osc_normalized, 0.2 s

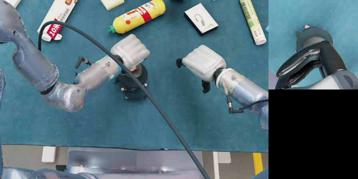R 361 -157 123, -18 19 -97, 73 68 0, 96, tips -29 75 128, -37 159 129, -35 80 77, -48 80 63, -63 76 56. L 396 29 114, -7 -6 -100, 68 -73 -1, 36, tips 13 97 109, 33 128 132, 34 76 83, 44 79 65, 61 78 58. Camera -4 1 854, 40 2 -92, 6 -100 0

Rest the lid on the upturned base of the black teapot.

[0.000, 0.000, 0.000, 0.000, 0.000, 0.000, -0.96, 0.000, 0.000, 0.000, 0.000, 0.000, 0.000, 0.000, 0.000, 0.000, 0.000, 0.000, 0.000, 0.000, 0.000, 0.000, -0.012, 0.120, 0.202, 0.002, 0.004, 0.003, 0.18, 0.000, 0.000, 0.000, 0.000, 0.000, 0.000, 0.000, 0.000, 0.000, 0.000, 0.000, 0.000, 0.000, 0.000, 0.000]
